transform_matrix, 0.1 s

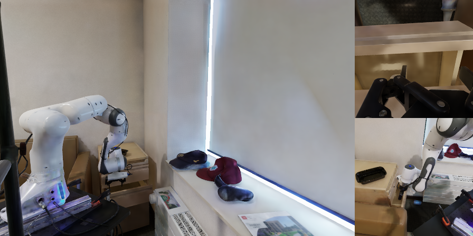R 546 198 -187, 14 18 -97, -76 65 1, 85. Camera -377 -814 531, 88 45 -13, 46 -89 1
matrix: -0.638 -0.758 0.138 0.546 -0.736 0.652 0.179 0.198 -0.226 0.013 -0.974 -0.187; gripper: 0.085

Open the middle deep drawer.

matrix: -0.644 -0.754 0.132 0.545 -0.732 0.657 0.181 0.193 -0.223 0.020 -0.975 -0.186
